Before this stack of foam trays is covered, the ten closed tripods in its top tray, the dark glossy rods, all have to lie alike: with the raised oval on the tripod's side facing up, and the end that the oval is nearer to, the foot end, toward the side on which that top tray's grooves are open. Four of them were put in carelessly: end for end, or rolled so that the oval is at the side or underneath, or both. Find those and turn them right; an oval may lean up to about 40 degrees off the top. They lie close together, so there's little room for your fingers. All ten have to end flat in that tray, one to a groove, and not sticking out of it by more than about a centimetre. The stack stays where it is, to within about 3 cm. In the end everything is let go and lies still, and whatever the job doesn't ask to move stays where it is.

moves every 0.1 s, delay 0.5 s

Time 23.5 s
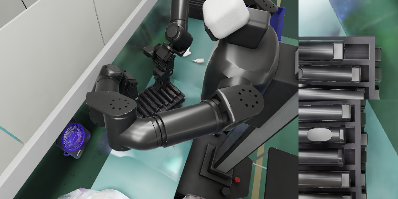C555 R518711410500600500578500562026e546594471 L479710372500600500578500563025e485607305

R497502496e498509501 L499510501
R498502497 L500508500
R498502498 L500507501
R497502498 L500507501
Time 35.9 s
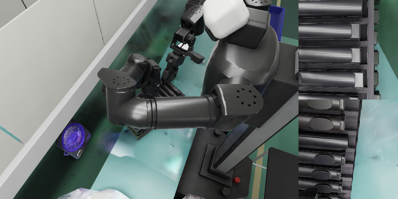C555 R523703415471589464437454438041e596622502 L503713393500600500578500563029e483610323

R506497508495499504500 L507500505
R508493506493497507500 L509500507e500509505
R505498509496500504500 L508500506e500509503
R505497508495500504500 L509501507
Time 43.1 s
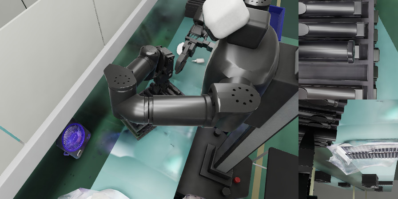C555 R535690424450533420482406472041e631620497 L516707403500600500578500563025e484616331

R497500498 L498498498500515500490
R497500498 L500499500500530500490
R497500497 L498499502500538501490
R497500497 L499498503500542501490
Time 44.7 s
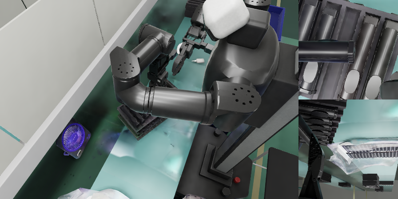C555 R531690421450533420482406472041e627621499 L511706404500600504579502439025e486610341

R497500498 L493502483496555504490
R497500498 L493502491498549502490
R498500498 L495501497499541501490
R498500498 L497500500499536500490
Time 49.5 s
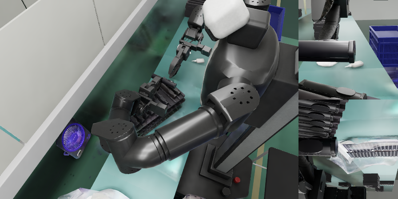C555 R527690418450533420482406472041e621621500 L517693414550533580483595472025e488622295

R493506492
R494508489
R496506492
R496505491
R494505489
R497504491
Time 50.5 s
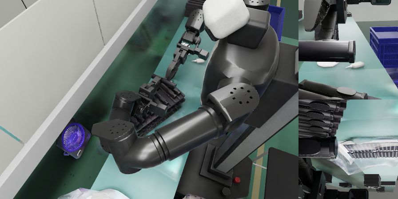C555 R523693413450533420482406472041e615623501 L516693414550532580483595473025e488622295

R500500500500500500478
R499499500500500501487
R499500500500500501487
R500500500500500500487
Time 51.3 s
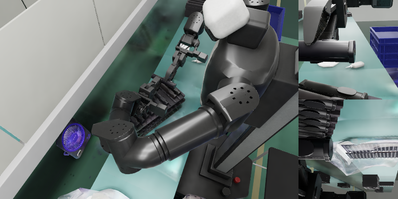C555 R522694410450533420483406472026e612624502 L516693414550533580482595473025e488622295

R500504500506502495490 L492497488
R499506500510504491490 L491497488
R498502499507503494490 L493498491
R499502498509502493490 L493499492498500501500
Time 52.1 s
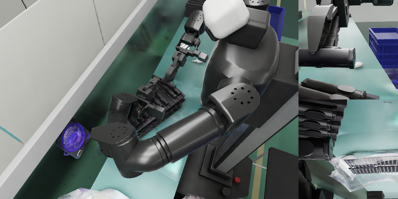C555 R522696410451545425473411464026e613623502 L514691409550532580483595472040e489620292

R501506497513503488490 L493501492
R501502496508502494490e484505500 L495501495
R501502497508502494490e482507499 L495501495499500501500
R502507499510503490490 L495501494
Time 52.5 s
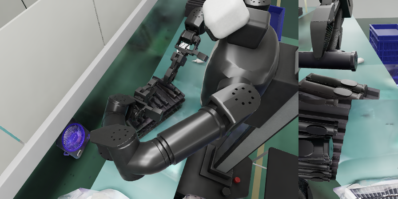C555 R522700411456565438457424451026e610622502 L511691406550535580482594471040e490619290

R501503496508502492490 L495501495
R501503497508502493490 L496501495498499501500
R501505498509502492490 L496500495
R501504497509502492490 L497499495
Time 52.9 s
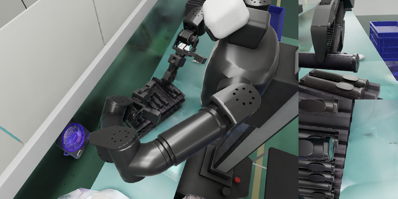C555 R522703411464581454444441442026e600623502 L509692404550536579481593469040e491618289

R500504498508502493490 L497500496
R500503498508502493490 L497501496499500500500
R500504499508502493490 L497501496
R499503499507501494490e476506490 L497501497499500501500
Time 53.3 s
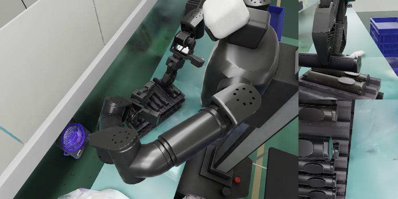C555 R522706410473590466435457438026e588624500 L507692402549539578479592467040e491618288

R500503500507502494490e478506489 L498500497
R500504499507503494490 L498500497498500501500
R501504498507502493490 L499501497
R501504499507502493490 L499500498
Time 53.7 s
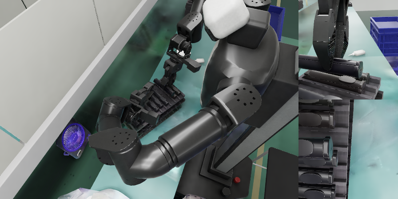C555 R523707410481595476429470436026e577625497 L507692401549539578479592467040e491617287

R499503500507502494490 L499500497
R500504500508502494490 L498500497498500500500
R500504500508502493490 L498500497
R501503500505501496490 L498500499
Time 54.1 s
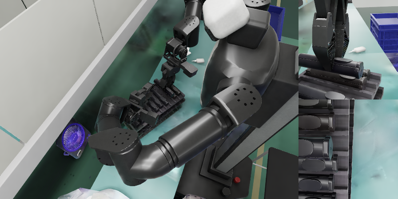C555 R523709410489598487425483436026e567626492 L506692400548541578478591466040e492617287

hold
hold
hold
hold
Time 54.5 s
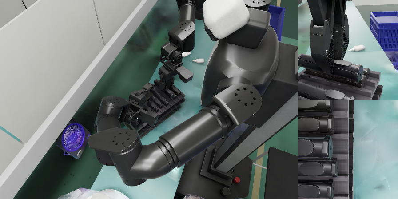C555 R523711409499600499422498437026e557626486 L505692399548542577478591464040e492616287

hold
hold
hold
R500506500 L499500499
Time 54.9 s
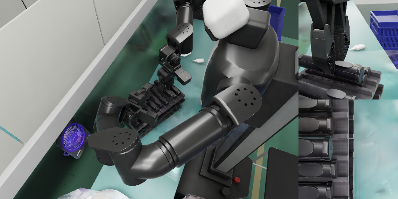C555 R523711410500600500422500437026e555627484 L505692399548542577478591464040e492616287

R500512500 L498500498
R500516500 L498500497
R501513500 L498500497
R501511500 L495500495500500501500
R501511500 L492500492
R501510500 L491501491
R501508500 L491501491
R500504499499500499514 L491501491
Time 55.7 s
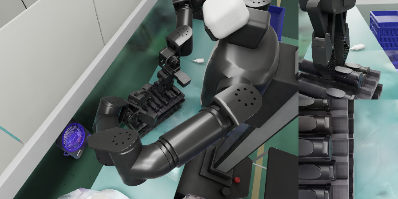C555 R523716410499600500422500437026e554628483 L505692398548542577478591464040e492616287

R500502499 L490501491499499501500
L491501491
R500502501500501500495 L491501490
R500496501500501500494 L491501491
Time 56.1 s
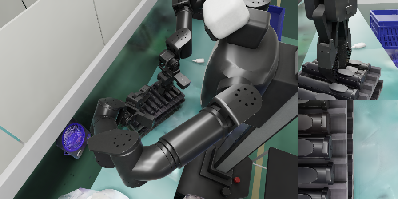C555 R523719410499600500422500437026e554630483 L502692395548543577477590464040e492616286

R500490500500500500495 L491501491
R499485499 L492501491
R497483499 L491501491
R497488500 L494500494
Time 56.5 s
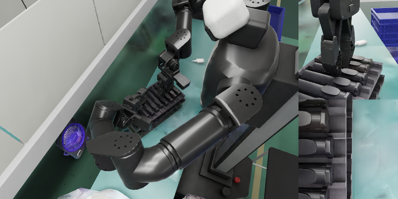C555 R523719409500600500422500437034e554630483 L499693392548543576477590463040e493615285

R492494498 L493500494
R489497496 L493501492
R486498493 L491501491
R485499493e493506492 L492501491499500500500
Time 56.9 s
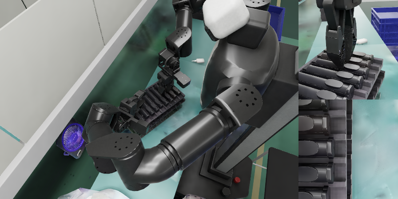C555 R523715409501600500422500437029e554629483 L496693389548544576477590463040e493615284

R485499493e494507492 L492501492
R486500492 L492501492
R486499492 L492501492
R486499493 L492501492
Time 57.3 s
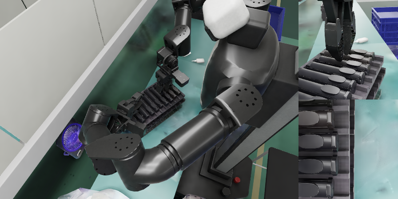C555 R520713408500600500422500437029e553628482 L493693386548544576477590463040e493615284

R486499493 L493501493
R487500493 L493501493499500501500
R487500493 L493501493
R486500493 L494500494
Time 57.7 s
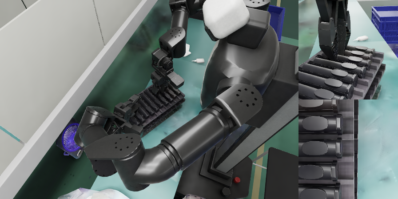C555 R514713406500600500422500437029e550629479 L490693382548544576477590462040e493615284

R486499493 L495501494
R486499493 L495501495
R486499492 L495501495
R486500492 L496501495
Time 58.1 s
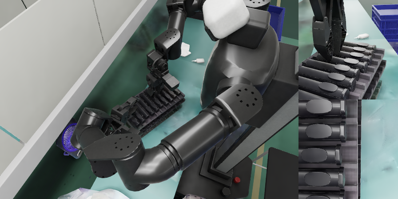C555 R509713403500600500422500437029e547629476 L488693380547545576477589462040e493615284

R487500493 L496501494
R487500493 L495501494
R492499495 L497501496
R492499495 L498501498
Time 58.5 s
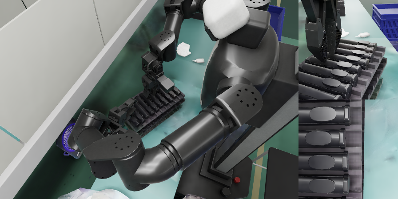C555 R503713400500600500422500437029e544630472 L485693378547545576476589462040e493615284

R490499495e497507493 L499500498499500501500
R488499494e496507492 L498501498
R490500493 L499500498
R491500494 L499500498
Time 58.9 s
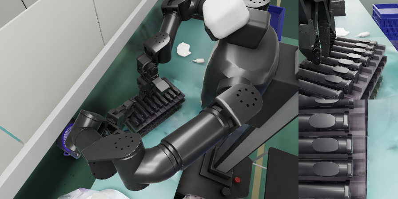C555 R498713398500600500422500437029e542630468 L484694376547545576476589462040e493614284

R492500495 L499500498
R492500496 L498500498
R493499496 L499501498
R494499496 L499501498
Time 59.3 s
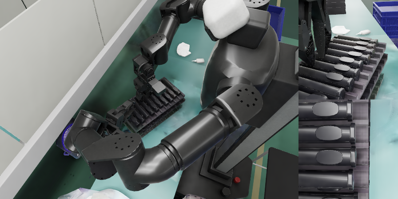C555 R495713397500600500422500437029e541631466 L483694375547546576476589461040e493614284

R495499496 L499500498
R495499497 L499500498
R495499497
R495499497 L499501499
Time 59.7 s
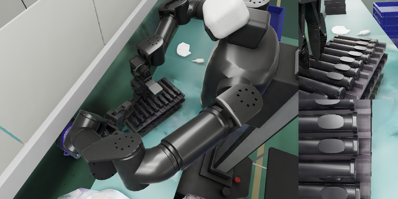C555 R491713395500600500422500437029e539631463 L483694375547546576476589461040e493614284

R496499497 L499501498
R496499497 L499501498
R496499497
R496499497
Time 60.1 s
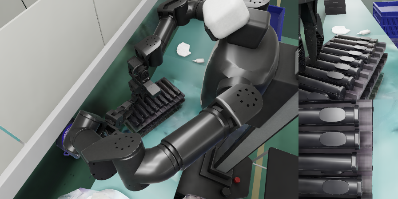C555 R489713394500600500422500437029e538631462 L482694374547546576476589461040e493614284

R496499498
R496499497
R495499497e499505496
R496499497e499505496
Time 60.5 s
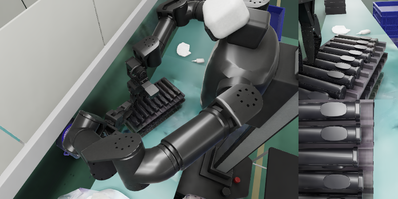C555 R488713393500600500422500437029e537631460 L482694374547546576476589461040e493614284

R497500497
R499500498
hold
hold
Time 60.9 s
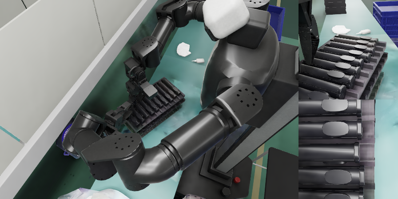C555 R486713392500600500422500437029e537632459 L482694374547546576476589461040e493614284

hold
R500505498
R500511498
R501511499
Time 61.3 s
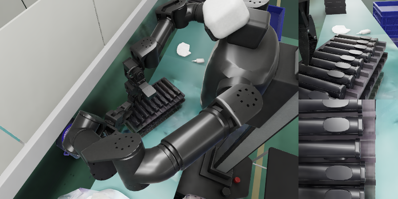C555 R485713392500600500422500437029e537633458 L482694374547546576476589461040e493614284

R501511500
R500511500
R501510500
R501508500
R500504500e502508499
R500502500e502508499
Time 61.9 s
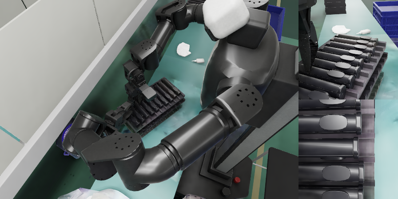C555 R485716391500600500422500437029e537634458 L482694374547546576476589461040e493614284

R501501499500501500483
R501501500500500500483
R501501500500500500487
R500501500500500500488
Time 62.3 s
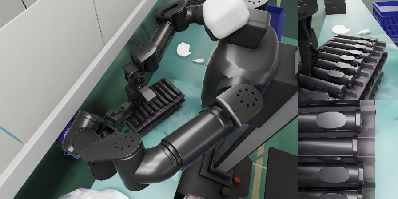C555 R485719391500600500422500437029e537636457 L482694374547546576476589461040e493614284

R500501500500500500488
hold
hold
R500495500 L500500500499500500500
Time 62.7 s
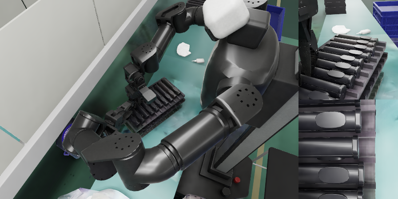C555 R485720391500600500422500437025e537637457 L482694374547546576476589461040e493614284

R500489500 L501500500
R500483500499500501490 L501499502
R498481500 L501499502
R498482501 L501500501499500501500
R498485500
R498486500494497505490 L503499503499500501500
R499487499489495510490 L505499505498500502500
R500492501493497507490 L504499504
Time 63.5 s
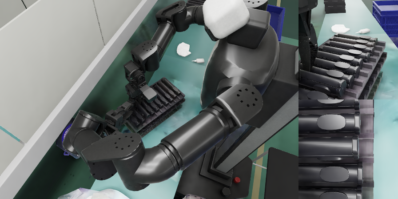C555 R486716391500600499422499437025e538636458 L482694374547547575476588460040e493614284

R502493499492496507490 L504499503498500501500
R499491497488494511490 L505500504497500501500
R500491502486494511490 L506499505498500502500
R502491500487494511490 L505499505498500502500
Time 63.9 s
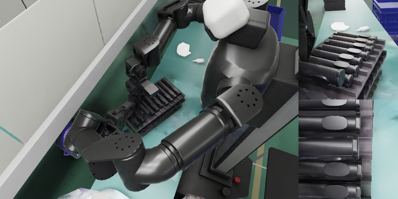C555 R485711391495600494424492435025e539635462 L483694375546549574474587459040e494614283

R500493501492497507490 L504499503
R502494500493497506490e519509513 L503499503498500501500
R499492498491496508490e521510514 L503500502
R500494501490496508490 L503499503499500501500
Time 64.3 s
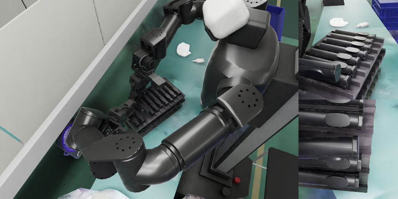C555 R485708390482596478431472433025e547637473 L485694376545552572473585456040e494613283

R500496501495498505490 L501500501
R500496502496498504490 L501499501499500501500
R500493498493497506490 L501500502498500501500
R499494502492497507490 L502499502498500501500
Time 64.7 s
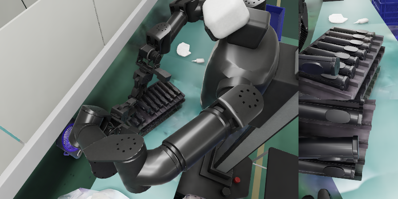C555 R485705390473589464440455434025e556639481 L487694377545554571471584454040e494612282

R500496501494497506490 L502500502
R500495501494498506490 L501499502499500501500
R499494500493497507490 L501500501498499502500
R500494501492496507490 L501499501
